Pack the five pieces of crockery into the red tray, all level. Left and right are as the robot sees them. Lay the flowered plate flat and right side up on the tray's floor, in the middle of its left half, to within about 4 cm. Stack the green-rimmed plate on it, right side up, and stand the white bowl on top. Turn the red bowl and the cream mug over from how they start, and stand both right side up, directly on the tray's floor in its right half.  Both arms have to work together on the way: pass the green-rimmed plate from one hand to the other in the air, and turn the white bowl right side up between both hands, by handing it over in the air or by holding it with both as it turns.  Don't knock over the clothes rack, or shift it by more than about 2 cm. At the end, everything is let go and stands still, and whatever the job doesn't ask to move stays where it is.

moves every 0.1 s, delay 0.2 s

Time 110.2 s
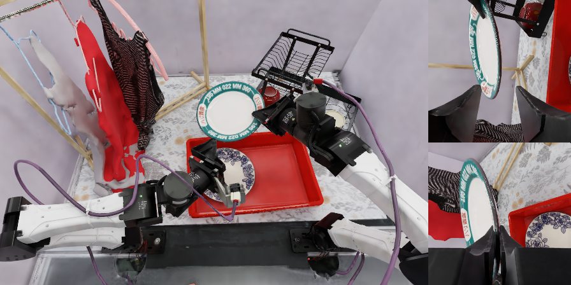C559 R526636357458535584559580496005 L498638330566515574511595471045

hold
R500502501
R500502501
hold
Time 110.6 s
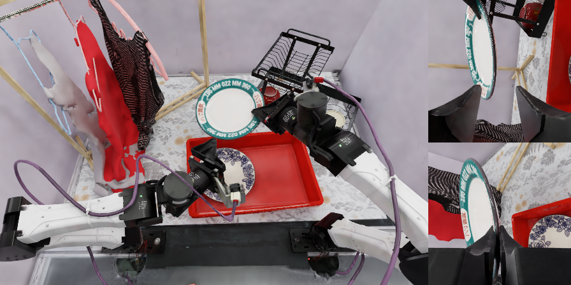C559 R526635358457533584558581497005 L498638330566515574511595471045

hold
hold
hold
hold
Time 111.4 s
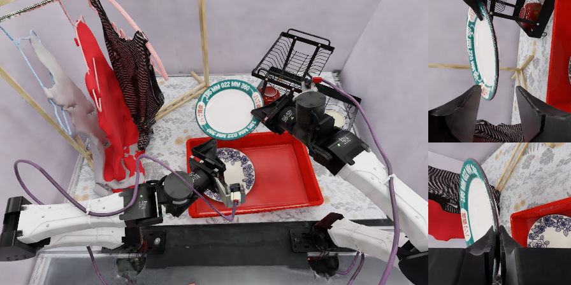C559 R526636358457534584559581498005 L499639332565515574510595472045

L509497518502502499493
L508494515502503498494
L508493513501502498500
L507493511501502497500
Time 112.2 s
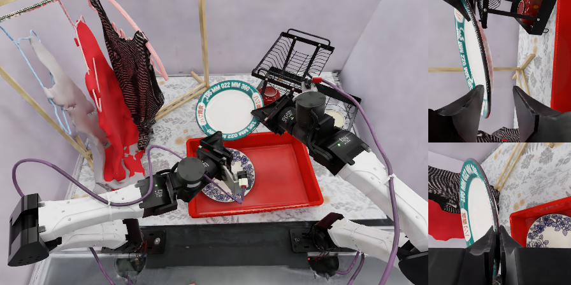C559 R526636358457534584559580497005 L502643341564518575506596472038

L505490506501501497500
L504487505501501497500
L503485504502501496462
L502485504502501496462
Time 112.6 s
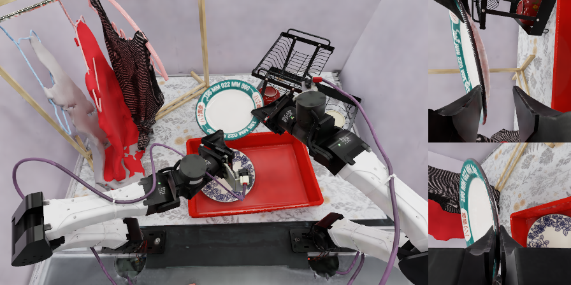C559 R526636358457534584559580497005 L503645342564518575505596472038

L502486504501501496474
R499495501 L501492503501501499494
R499495501 L501492503501500499494
R499496501 L501492502501500498494
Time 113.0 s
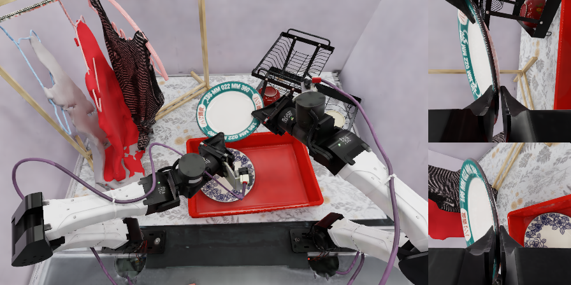C559 R526637357458536583561579497005 L503643343565516574507596473006

R500496501 L501493501
R500497501 L501493501
L501494500
L501495500
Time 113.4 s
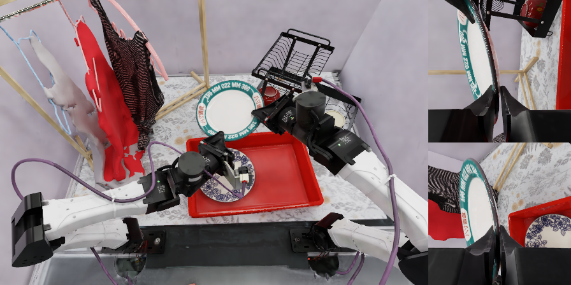C559 R526636358458535584560580498005 L503642343565516574507596473006

L501495500
L501496500
L501496500
L501496500
L501496500
L501496500
L501496500
L501496500
L501496500
L501496500
L501496500
L501496500
L501497499
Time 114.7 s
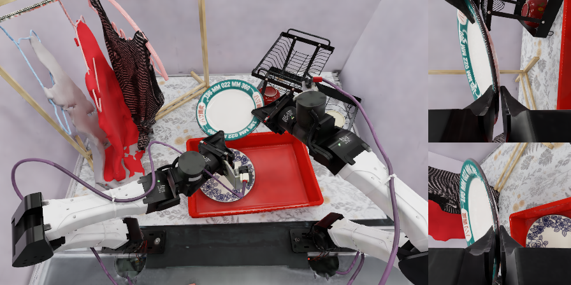C559 R526635358458534584560580498005 L503642343565516575507596474006

L501497499
L501497499
L501498499
R500502499 L500498500
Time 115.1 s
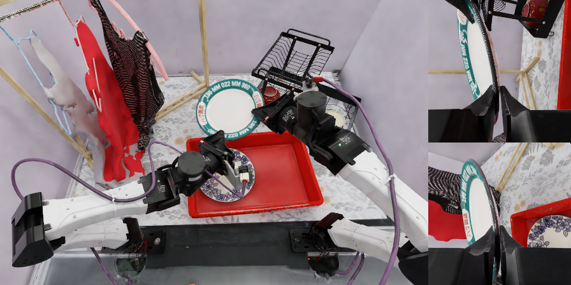C559 R526635358458534584559581497006 L503642343565515575508596473006

R500502499 L500498500
hold
L500498499
R500502500
R500502500500500499528
R500502500499500499528
R500504499499499498524
R503517498497499492500 L499499501502500504494
R503521499496499491500 L498502501502500505494
R503520499496499491500 L498502501502500505494
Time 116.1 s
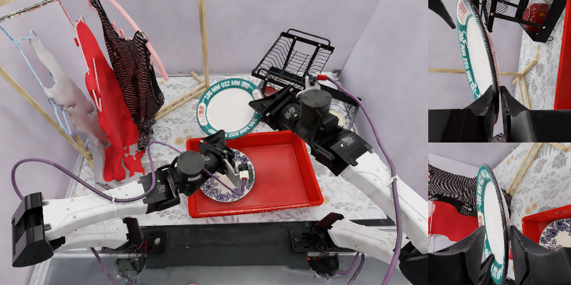C559 R525630358456527585553585500033 L504641343565513575513595472006

R503520499496500492500 L499502500502500505494
R514511493496500493500 L499502500501500505494
R525501488496500494500 L499501500501500503495
R532492485497500495500 L496510490497502505494
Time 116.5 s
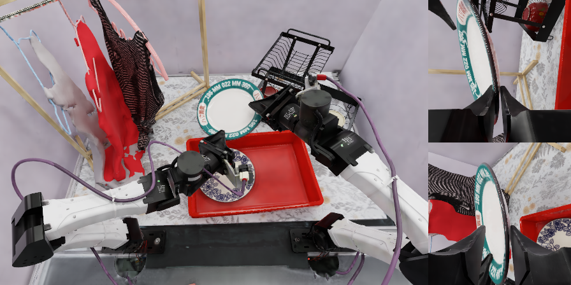C559 R525631358456529585555584500033 L504641343565515574510596472006

R535482483 L495519478493504507495
R528482483 L493524472490505509495
R529501493499500493509 L490527467488506509494
R532517504499501489509 L487530468487505509494
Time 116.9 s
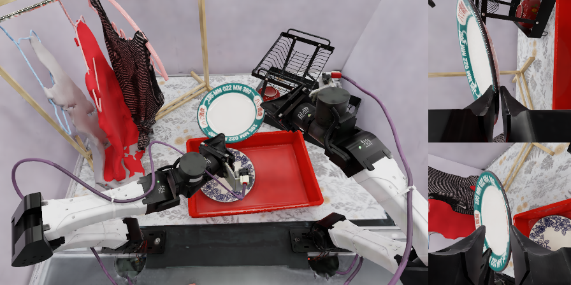C559 R535625354458529586557582500033 L504645339567523571500595469006

R538527513500502485507 L485533468486504509494
R527525510500500488500 L488528477489502507495
R526529510500499486510 L488531479489501507495
R527531511501499485510 L487534481488500507495
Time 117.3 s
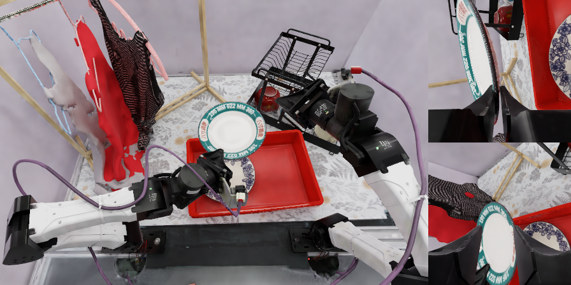C559 R546626357464531588564577499041 L503651330569535563489591461006

R534532515503500484508 L486538478487501508494
R527526513502501488500 L488531482489500506494
R525524514504500487510 L488535487489499506495
R526522516505499487510 L488539491489498506494
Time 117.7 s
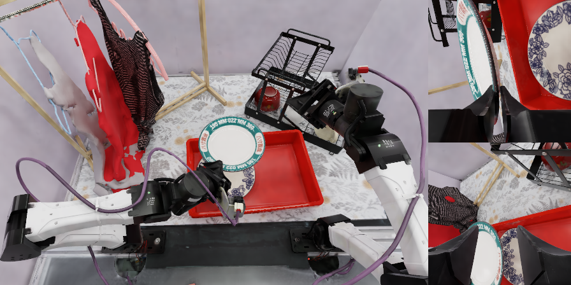C559 R554632360469533589572569499050 L502656326569544558483587454006

R535527520505500485507 L488545491488498507495
R528524517503501488500 L488541493489498507495
R526523517504500488510 L488545494489497508495
R527522517505499487510 L489548496488497508494
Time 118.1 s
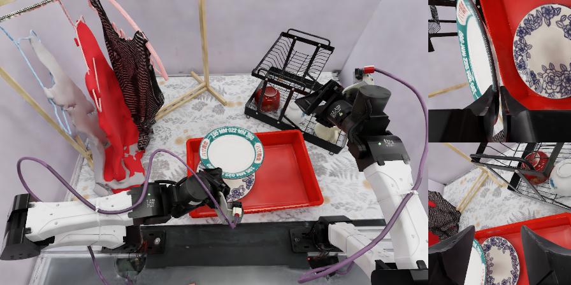C559 R566637365476533591581559500060 L501663322569551552478582448006

R535526520505500485508 L490553497487496508495
R529523516503501488500 L489546498489496507495
R527523516504500488510 L490533500492495505494
R528521516505500487510 L491520500495496502495
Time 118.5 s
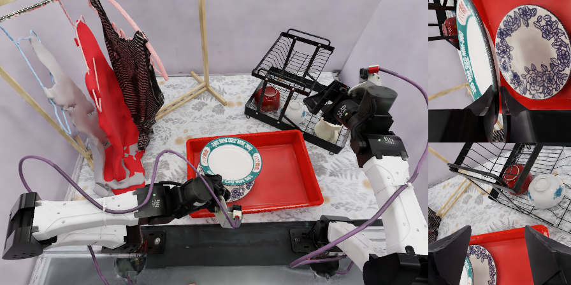C559 R573641369481532593587550501069 L501671321566559547473577442006

R536525519506501485507 L491515502497495501495
R529523515504501489500 L490515502497495502495
R527523515504501488510 L490515503498495502495
R528522515506500487510 L491514503498495502495
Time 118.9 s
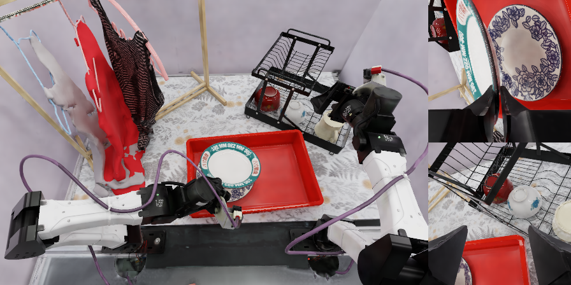C559 R582646374486530594592539501078 L501674320565561544472574439006

R533525517506501486508 L493511502499496502495
R536533517506502486500 L496504502
R534536516506502485500 L498500502
R528531513506501487500 L499499502
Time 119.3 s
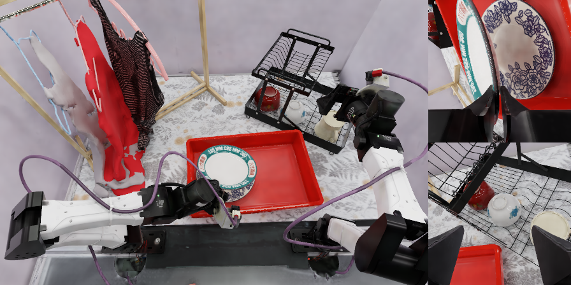C559 R593652379492527596596527501088 L499677321563564545473572436006

R526532512507501487500
R523530510507501488500
R520531508507501489500
R514523504505501492500
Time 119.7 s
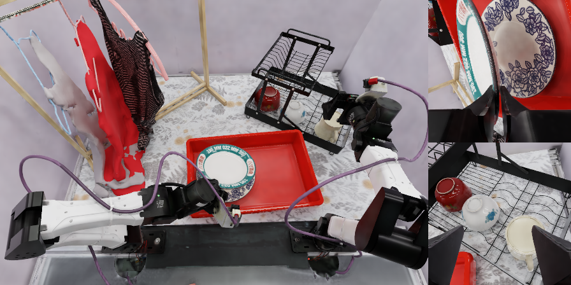C559 R600661382496524597599516500088 L498677321562563546474572436006

R512517503505501493500
R510514502505500494500
R510518501503501495500
R508523499501501496500
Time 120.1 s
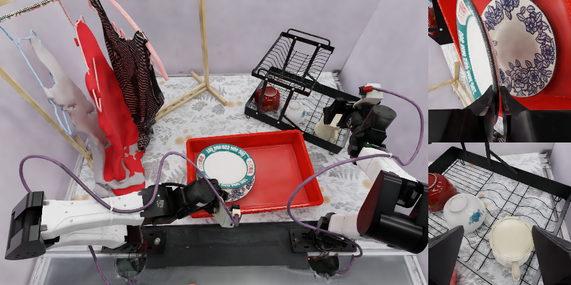C559 R604667385498520598600508500088 L498677321562563547474572436006

R506521498501501497500
R506517497501501497500
R507517497
R506517497500501498500
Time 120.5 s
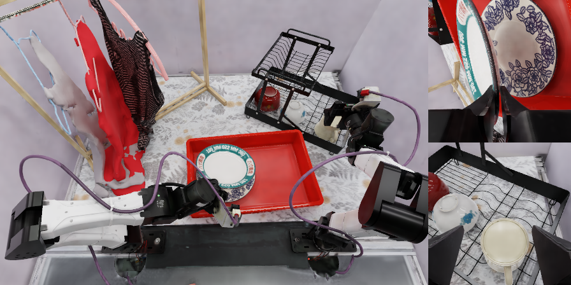C559 R606671386499518598600504500088 L498677321562563547474572436006

R506519496
R503518495
R502515494
R501512494
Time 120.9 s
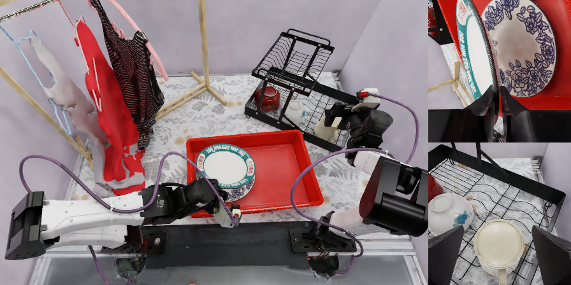C559 R608673387500517599600501500088 L498677321562563547474572436006

R500512494
R500513494
R500513494
R500513495
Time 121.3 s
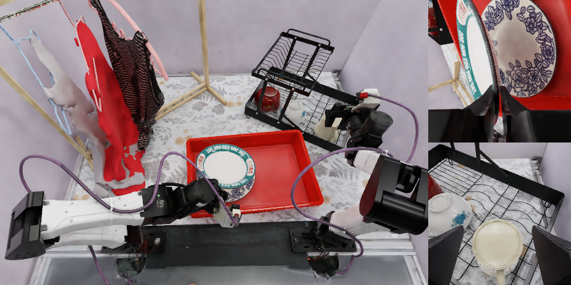C559 R608673387500516599600500500088 L498677321562563547474572436006

R500508497
R500503499
hold
hold
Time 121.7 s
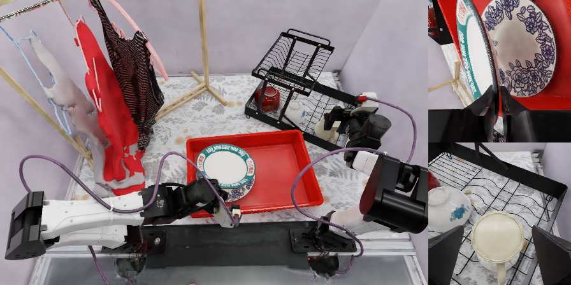C559 R608676385500518598600501499088 L498677321562563547474572436006

hold
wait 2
R500504505 L499509499
R500509510 L499518498
R499513514 L497526497498500500495
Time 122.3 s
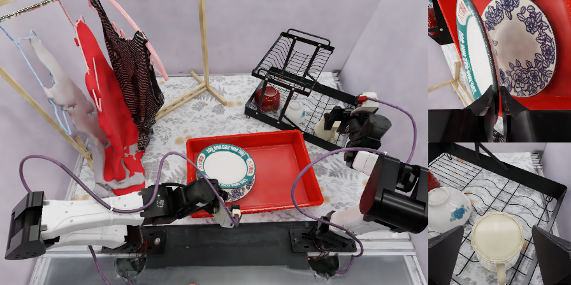C559 R608676385500518598600501500088 L498677321562563547474573436006

R499511517 L495532496
R500506515503501499500 L497526495
R499501514505501498500 L500519495498500499495
R499500512505501498500 L502513495497500498495
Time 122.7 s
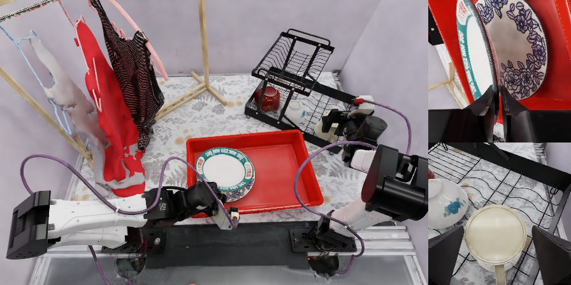C559 R609684387500522598600503500088 L497686321560565546472572436006

R499502510505501498500 L502511495497500498495
R499506508504501499500 L500512494494499500508
R498510506503501499500 L498514492491500502500
R498507504 L497516491488500504514
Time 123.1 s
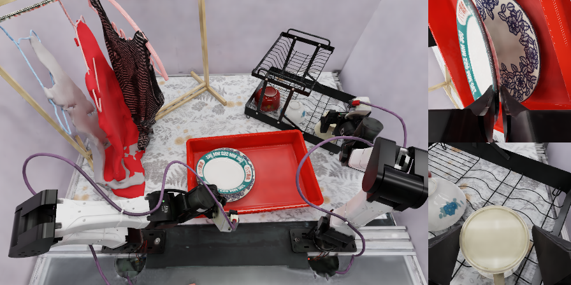C559 R609686389499519598600502500088 L497688321561565546472572436006

R497501503 L496515490487500504500
R498495504 L495514490486500505500
R498494504 L493515490485499506491
R497496503 L492517489483499508493
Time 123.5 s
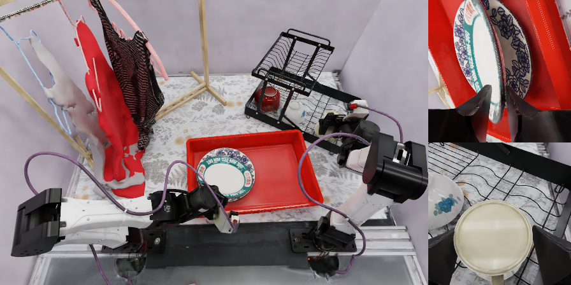C559 R609689390500518598600501500088 L498690319561568541471568433020

R497497503 L490519488483499509495
R498497503 L489520489482499510500
R499498502 L488521489481499510500
R501498501 L488520490481498511500
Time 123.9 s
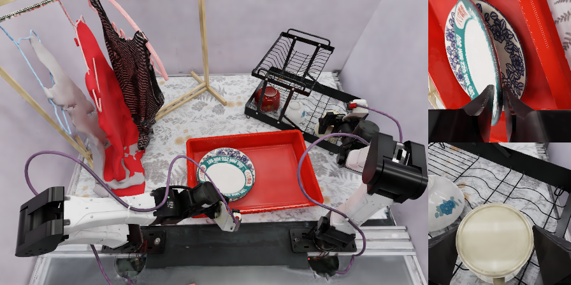C559 R608689390500518598600501500088 L499692318559573534468561427012

R501498501 L488520490480498511500
R500498501 L488519489480499511505
R500498501 L487519488480499511505
R500498501 L486519487480499511506
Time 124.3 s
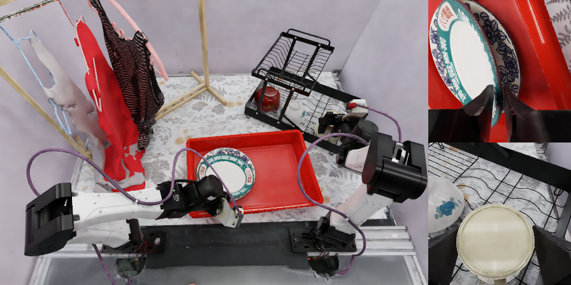C559 R609689390501518598600501499088 L499695319556579527466551421014

R500498501 L485520486479500512500
R500498501 L484520485479500512500
R500498501 L484520484478500512500
L483510481481500511500
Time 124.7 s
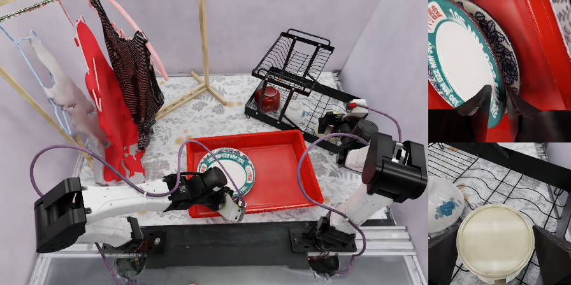C559 R609689390501518598600501499088 L500697321552583520465543417019

L483501479483500510500
L482486479487500508500
L481475479491500506500
L482464481497499503509
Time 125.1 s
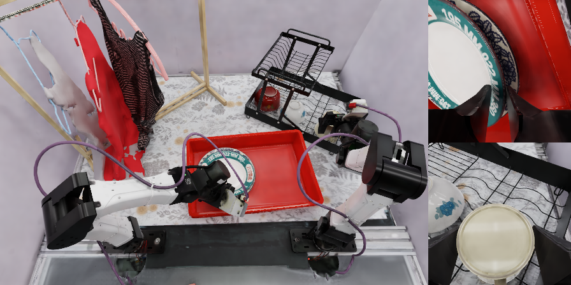C559 R609689390501518598600501499088 L500697320548587513463533413020

L483455483502499500509
L484456485505499500507
L480474484501499504500
L475489484498498508505
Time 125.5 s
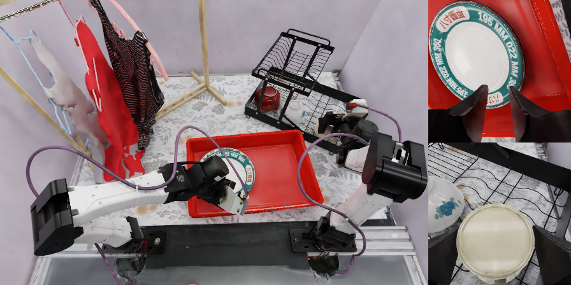C559 R609689390501518598600501499088 L501683320554582518465541416028

L473498485497497510505
L474497485497498509500
L477494484497498507500
L478496485496498507500
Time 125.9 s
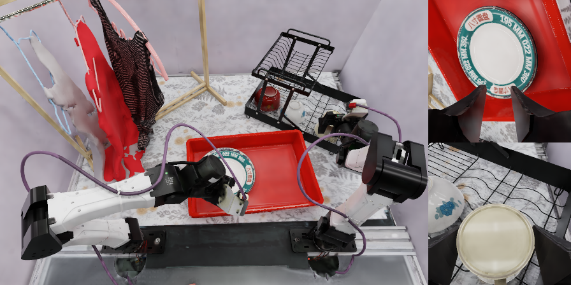C559 R609689390501518598600501499088 L501674320557578525467550420033

L479500486495498508500
L479504486494498508500
L479505486494498508500
L479505485494498508500
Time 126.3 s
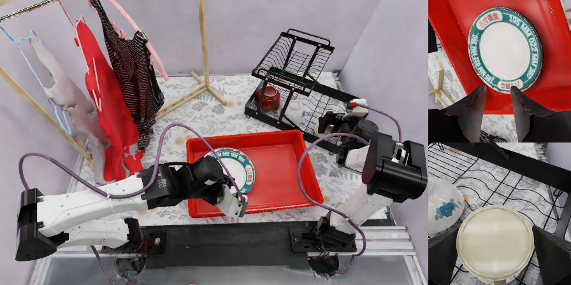C559 R609689390501517598600501499088 L501668320559575529469555422033

L480503485494499508500
L480506486494499508500
L480510486493498508500
L479513486492499508500
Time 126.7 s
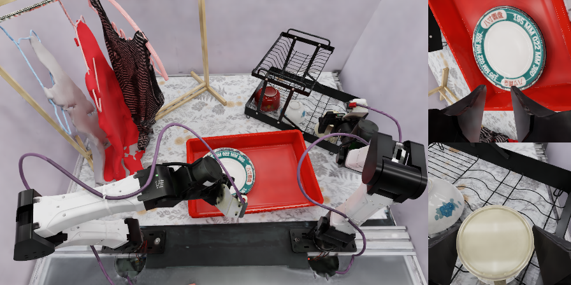C559 R609689390501517598600501499088 L500666319560574531469557424033

L480515486492499509500
L480515486491499509500
L480516486491499509500
L481515487492499509500
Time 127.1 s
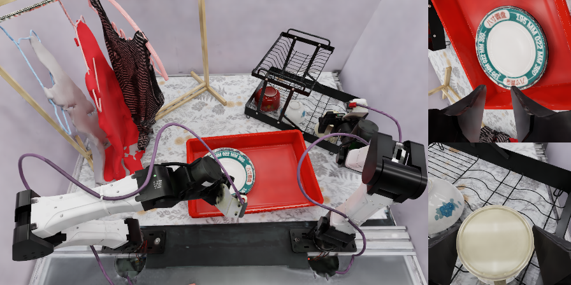C559 R609689390501517598600501499088 L500665319560574532470558424033

L484513488493499507500
L487510490494500506500
L491508493496501505500
L493506496498501504500
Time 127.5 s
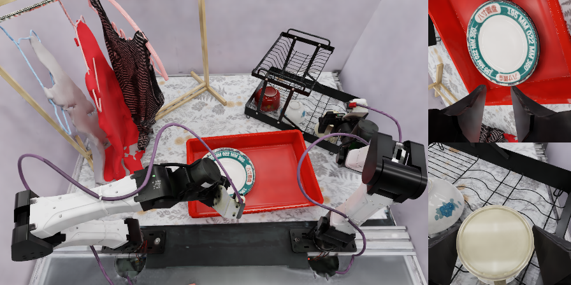C559 R609689390501517598600501499088 L497667318556577530469553421033

L497504498
L499501500
hold
hold
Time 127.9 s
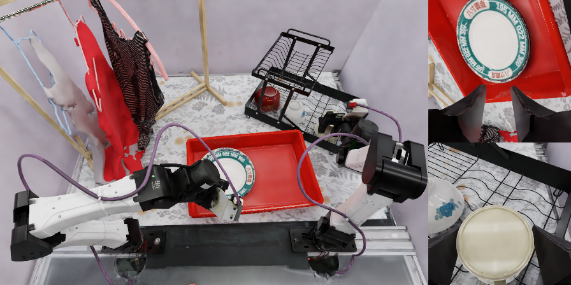C559 R609689390501517598600501499088 L495668316553580527467550420033

hold
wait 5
R500500500500500500460 L506495507496498493500
R500500500500500500460 L510490513491495487500
R500489499500500500460 L515485517487494481500
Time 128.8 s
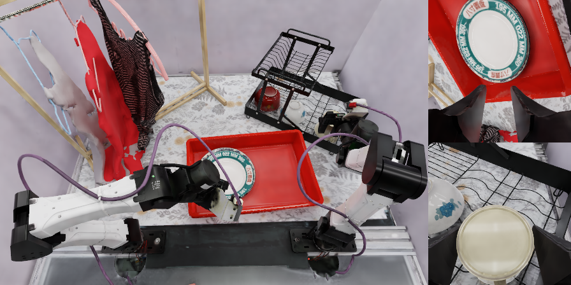C559 R609689390501517599600501499083 L495668316553580527467549420033

R500478499500500500460 L517481520485493477500
R498464499500500504460 L521479515485495477500
R496450500502500507490 L522479512485496477500
R496443502505499508490 L521480508487497479500
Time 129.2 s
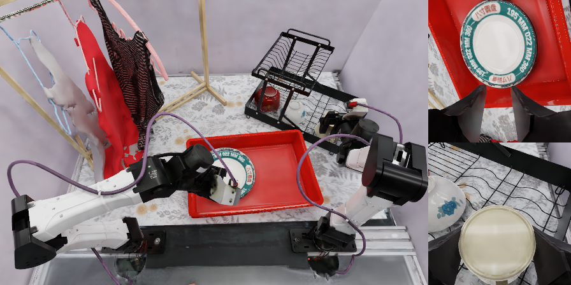C559 R608688389500520598600502499079 L496667322561575524479545413033

R494440501506499511490 L520482509487497480500
R491443498505498513490 L519483510486496480500
R490451497504497514490 L518485511487496482500
R483452492504496518490 L519485513485496480500
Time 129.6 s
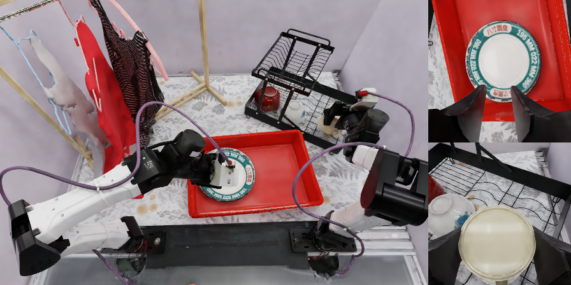C559 R607675389500519598600509499079 L500662325573565520491537408033

R478452488505496521490 L520485515484496479500
R481463490505496517490 L516488511487497483500
R476466486506496519490 L516488512486496482500
R472470484506496522490 L517489511484496481500
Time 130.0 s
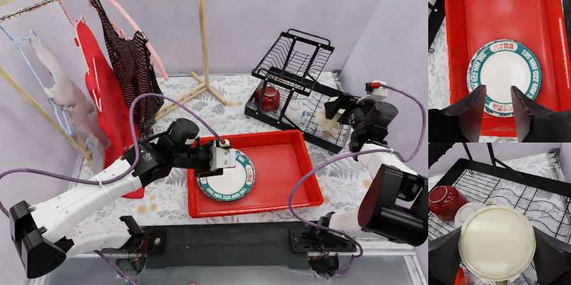C559 R602664386495519598597525500079 L503658330582554518503527404033

R476477486505497518490 L513494510486497485500
R469479481506495520490 L513496512485496484500
R463485478504494523490 L513496512484497482500
R469493482503495520490 L511497510486497485500
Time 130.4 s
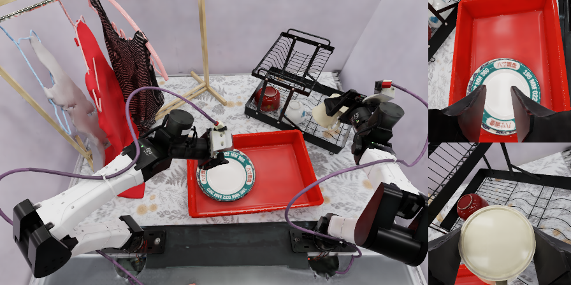C559 R597656382492514599591541501079 L506653334589542517511516402033

R466489480503495522490 L511495513485496484500
R465485479504495524490 L513492514484496482500
R472488483504496520490 L510495511487497485500
R470486484504496522490 L510495514486496483500
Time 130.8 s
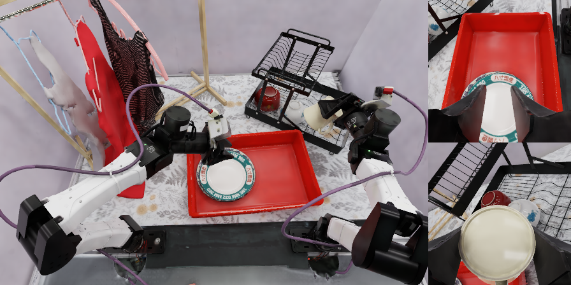C559 R589654377487511599582557504079 L509651338594531517517503402033

R469485486504497524490 L511492515485496482500
R464484490504496528490 L513489519483494478505
R463480494505497530490 L513488522481493477505
R467474503506498531490 L512486521481493476500
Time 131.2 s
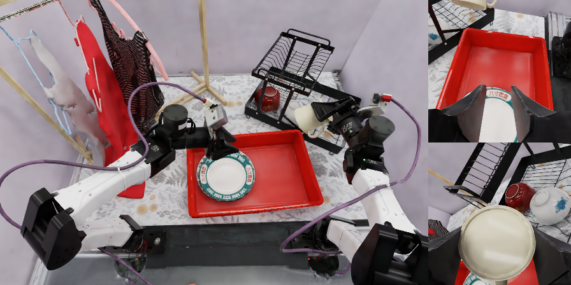C559 R579651371481507598569572508079 L512648342597518519521489403033

R470472508507500532490 L512483522482493475500
R471471511507500532490 L510481523482492475500
R472471512507501533490 L510482525482491475500
R473471513507501533490 L508482526481490475500
